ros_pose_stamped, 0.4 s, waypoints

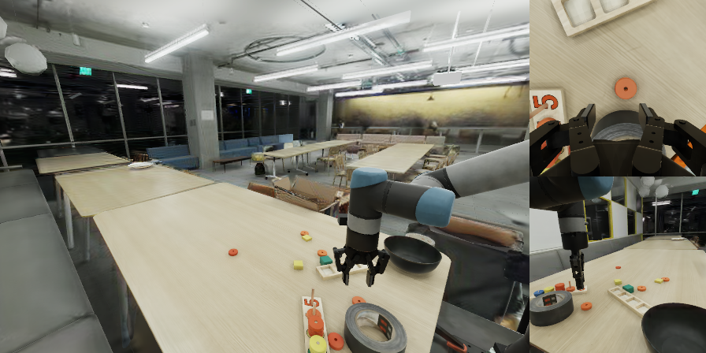R 390 -2 92, -1 0 -100, -95 -33 1, 50. Camera 401 542 511, 42 -87 -26, -90 -43 -1
pose: {position: {x: 0.3898, y: -0.0017, z: 0.0919}, orientation: {x: 0.814, y: -0.580, z: -0.003, w: 0.004}}
gripper: {position: 0.0496}

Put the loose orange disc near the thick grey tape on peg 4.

pose: {position: {x: 0.3787, y: -0.0154, z: 0.0215}, orientation: {x: 0.815, y: -0.580, z: -0.002, w: 0.002}}
gripper: {position: 0.0497}
